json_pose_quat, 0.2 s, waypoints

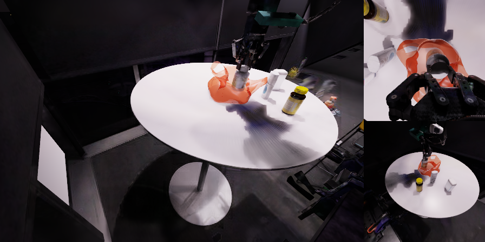R 648 -5 149, 0 2 -100, 38 93 2, 40. Camera 294 520 332, 65 -44 -62, -54 -84 3
{"arm": {"position": [0.648, -0.005, 0.149], "rotation": [0.001, -0.193, -0.981, -0.012], "gripper": 0.040}}

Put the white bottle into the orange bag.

{"arm": {"position": [0.647, -0.011, 0.130], "rotation": [0.000, -0.210, -0.978, 0.002], "gripper": 0.000}}
